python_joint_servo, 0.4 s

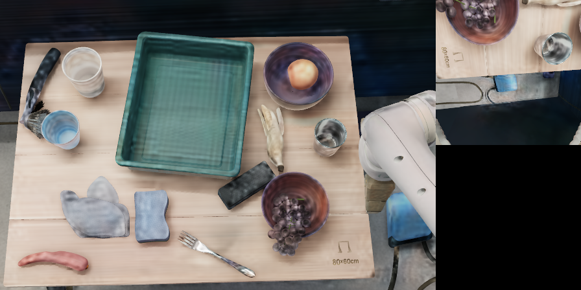R joints -37 38 60 78 -36 77 -63, 510 -282 223, 11 -2 -99, 99 -3 11, 153. Camera 164 7 1322, 34 -1 -94, -2 -100 0
arm.servo_j([-0.639, 0.660, 1.052, 1.355, -0.631, 1.338, -1.104])
arm.gripper.move(0.153)

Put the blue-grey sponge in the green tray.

arm.servo_j([-0.534, 0.682, 1.059, 1.394, -0.657, 1.316, -1.180])
